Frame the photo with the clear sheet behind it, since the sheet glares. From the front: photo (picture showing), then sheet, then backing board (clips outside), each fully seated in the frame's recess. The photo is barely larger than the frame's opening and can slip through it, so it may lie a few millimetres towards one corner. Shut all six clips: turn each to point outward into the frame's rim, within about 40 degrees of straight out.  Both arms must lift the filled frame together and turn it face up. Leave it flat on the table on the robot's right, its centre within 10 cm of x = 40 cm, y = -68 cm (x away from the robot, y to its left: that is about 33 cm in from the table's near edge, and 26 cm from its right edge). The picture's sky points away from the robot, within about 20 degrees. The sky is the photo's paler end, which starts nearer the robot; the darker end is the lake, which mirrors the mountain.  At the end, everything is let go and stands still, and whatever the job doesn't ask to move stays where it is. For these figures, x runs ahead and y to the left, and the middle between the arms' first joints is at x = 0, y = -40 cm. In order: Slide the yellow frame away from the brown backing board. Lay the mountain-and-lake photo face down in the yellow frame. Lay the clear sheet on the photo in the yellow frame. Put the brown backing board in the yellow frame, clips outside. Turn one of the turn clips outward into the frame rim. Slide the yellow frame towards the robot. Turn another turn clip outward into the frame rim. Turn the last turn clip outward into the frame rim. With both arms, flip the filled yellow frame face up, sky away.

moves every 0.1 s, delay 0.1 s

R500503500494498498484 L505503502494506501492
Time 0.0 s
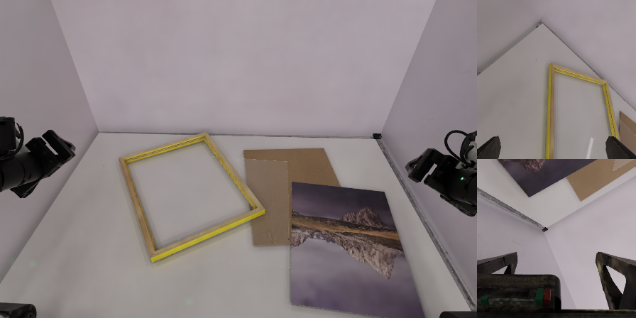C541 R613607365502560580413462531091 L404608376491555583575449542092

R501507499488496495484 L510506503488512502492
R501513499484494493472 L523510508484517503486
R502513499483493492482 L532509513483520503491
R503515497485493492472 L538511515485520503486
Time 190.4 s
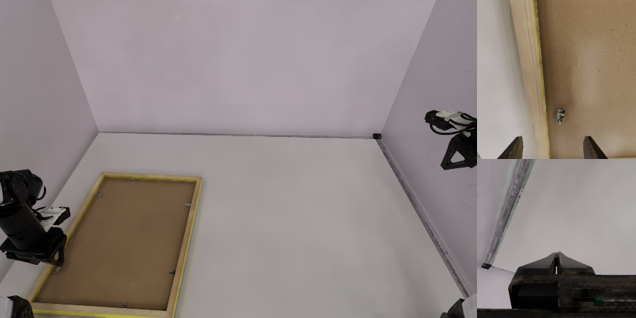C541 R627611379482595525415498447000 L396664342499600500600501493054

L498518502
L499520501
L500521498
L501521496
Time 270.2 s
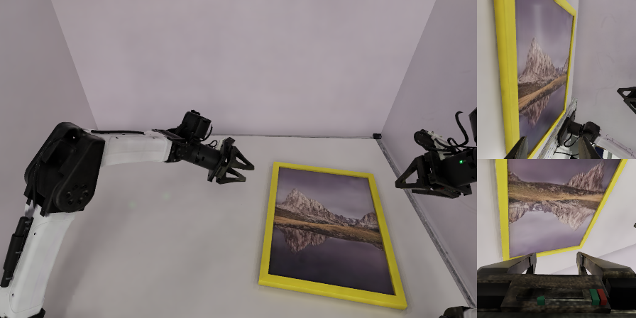C541 R602616366458582538409459488046 L519639396590544499544410500045

L500503497
L500503497
L500502497
L500501498
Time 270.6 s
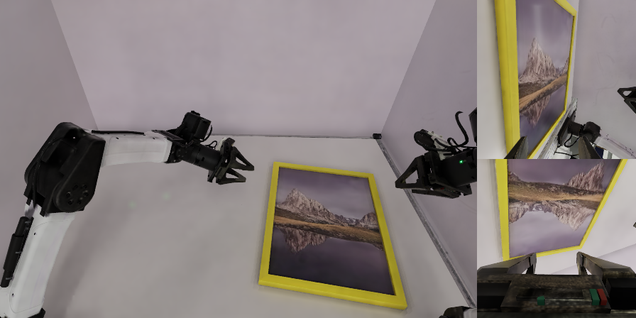C541 R602616366458582538409459488046 L519640396590544499544410500045

L500501498
L501500498
hold
hold
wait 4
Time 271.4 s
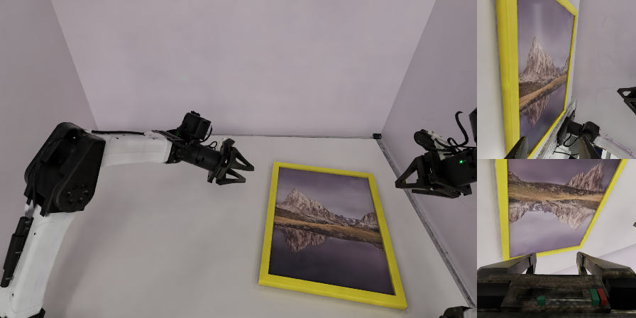C541 R602616366458582538409459488046 L519640396590544498544410501045

hold
hold
hold
hold
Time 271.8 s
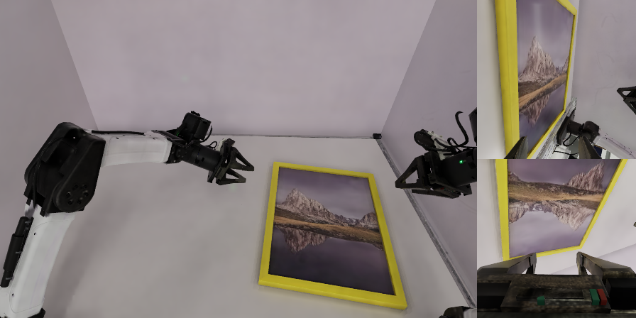C541 R602616366458582538409459488046 L519640396590544498544410501045

hold
hold
hold
hold
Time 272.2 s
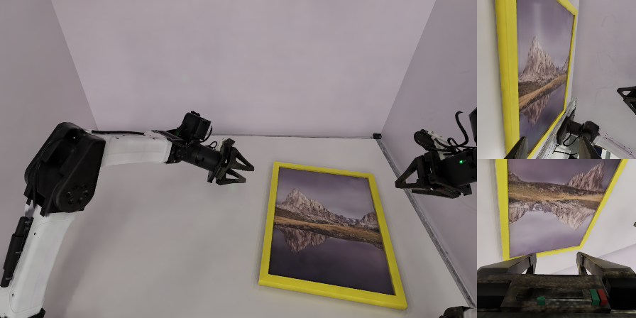C541 R602616366458582538409459488046 L519640396590544498544410501045

done
